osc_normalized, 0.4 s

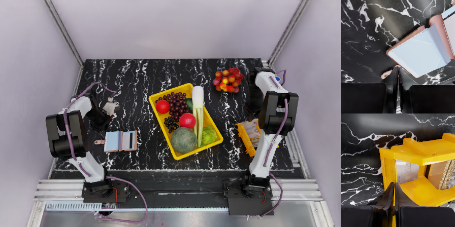R 319 -368 63, -28 -32 -91, -90 -24 37, 0. L 255 351 35, 1 -19 -98, -52 -84 15, 0. Camera -172 14 963, 50 1 -86, 0 -100 -1

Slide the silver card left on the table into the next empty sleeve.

[-0.007, -0.006, 0.034, 0.042, -0.162, 0.012, 1.00, 0.000, 0.000, 0.000, 0.000, 0.000, 0.000, 1.00]
